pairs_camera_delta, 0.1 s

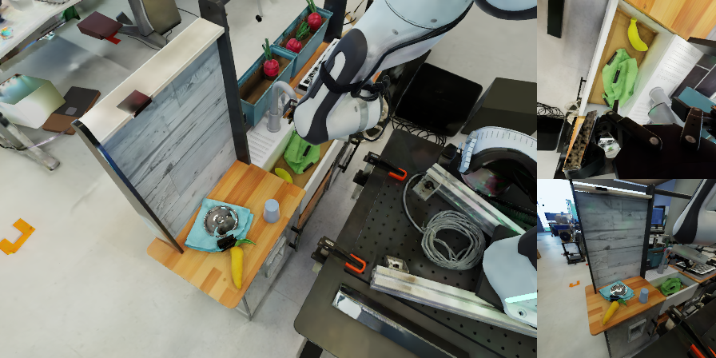R 105 -160 943, -16 25 95, -98 -17 -13, 85. Camera 848, 0 -52 -86

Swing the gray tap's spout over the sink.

position x=+30 y=-18 z=+9 rotation rx=+1.0 ry=-0.9 rz=+0.0 grip=-1
